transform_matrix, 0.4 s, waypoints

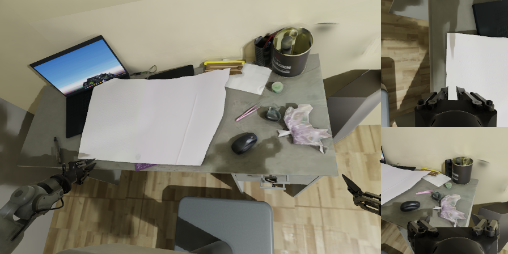R 300 -436 235, 74 33 -58, 41 -91 -1, 89. L 337 441 53, 62 0 -79, 79 0 62, 19. Camera 157 -201 850, 37 27 -89, 9 -96 -26
right matrix: 0.536 0.406 0.740 0.300 0.231 -0.914 0.335 -0.436 0.812 -0.009 -0.583 0.235; gripper: 0.089
left matrix: -0.002 0.788 0.615 0.337 1.000 0.002 0.000 0.441 -0.001 0.615 -0.788 0.053; gripper: 0.019

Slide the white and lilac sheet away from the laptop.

left matrix: -0.001 0.786 0.618 0.356 1.000 0.002 0.000 0.441 -0.001 0.618 -0.786 0.016; gripper: 0.018
